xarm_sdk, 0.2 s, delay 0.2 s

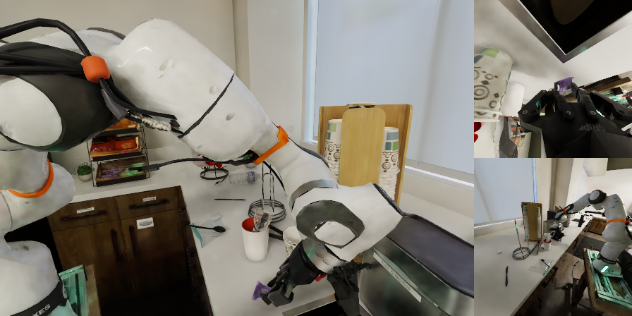R 449 -230 55, -30 52 -80, -87 -50 0, 40. Camera 144 -561 511, 55 80 -26, 82 -58 -5
arm.set_servo_cartesian([448.9, -230.1, 55.4, -179.8, 37.0, -59.8])
arm.set_gripper_position(380)

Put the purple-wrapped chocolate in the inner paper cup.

arm.set_servo_cartesian([449.4, -231.2, 61.2, -179.9, 36.5, -60.2])
arm.set_gripper_position(0)
